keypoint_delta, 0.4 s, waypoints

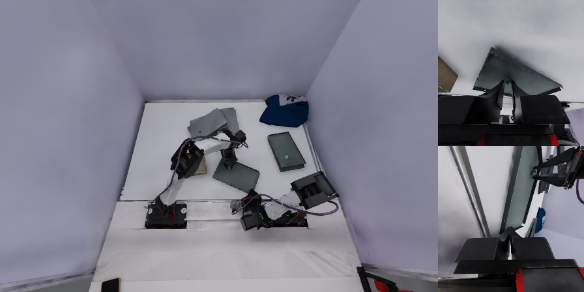R 172 948 263, -32 51 79, 1 -84 55, 0. L 56 939 407, 0 100 0, 98 0 20, 18. Camera 969, 0 87 50, 100 0 0

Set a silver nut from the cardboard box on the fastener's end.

R500500500504503499503504499 L503525501475501480514501513
